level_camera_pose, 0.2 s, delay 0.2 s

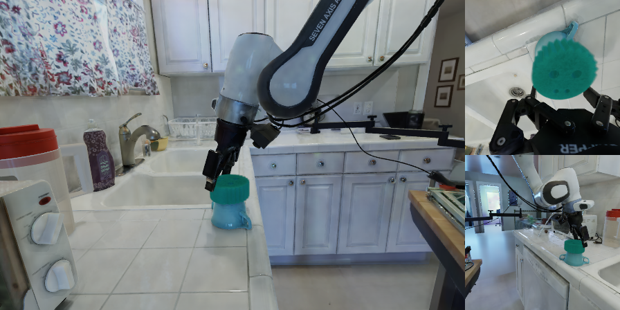R -45 212 539, -28 95 11, -38 0 -93, 88. Camera 305, -1 25 97, 100 4 0
R489553385472595511462500407088

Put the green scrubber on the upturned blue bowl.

R488553385472595512463501407088
